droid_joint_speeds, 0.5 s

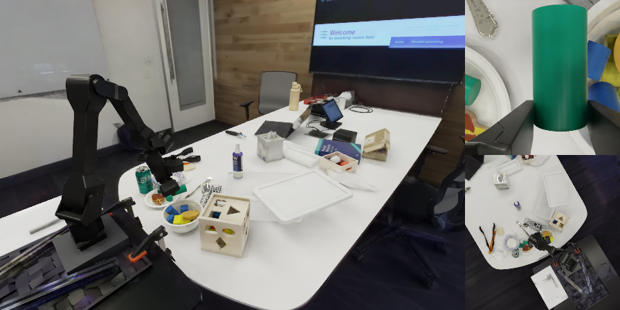R joints 25 112 46 -9 8 42, 312 122 114, 29 -2 -96, -30 -95 -7, 27. Camera -58 -579 638, 64 63 -45, 69 -72 -2

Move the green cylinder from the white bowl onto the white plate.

[0.39, 0.24, 0.13, 0.15, -0.13, -0.84, 0.74]
